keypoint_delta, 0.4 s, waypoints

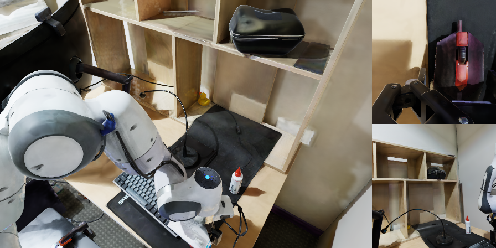R 52 870 370, 0 100 -1, -76 0 65, 80. Camera 886, 0 68 74, 100 0 0

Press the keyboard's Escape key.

R495452505496500503503500497
